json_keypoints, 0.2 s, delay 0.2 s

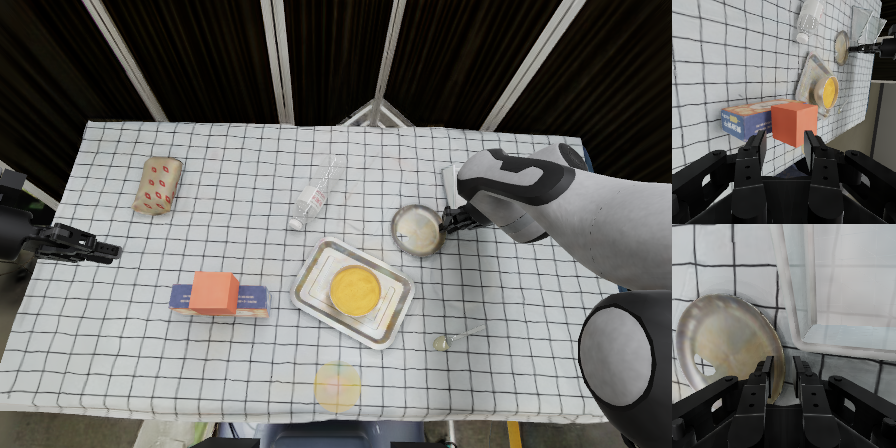R 572 -274 25, -1 33 -94, 3 -94 -33, 18. L 407 390 240, 1 -73 -68, 2 -68 73, 35. Camera 226 23 843, 39 -3 -92, 3 -100 4
{"right": {"points": [573.2, -314.6, 138.0, 571.8, -256.5, 31.3, 572.8, -292.4, 18.6]}, "left": {"points": [405.8, 478.1, 321.1, 407.4, 371.5, 259.7, 406.4, 408.7, 219.5]}}

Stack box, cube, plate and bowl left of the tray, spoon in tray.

{"right": {"points": [573.5, -316.7, 137.2, 571.5, -266.2, 27.9, 571.9, -285.0, 21.0]}, "left": {"points": [405.9, 478.1, 321.2, 407.4, 371.5, 259.7, 406.4, 408.6, 219.6]}}
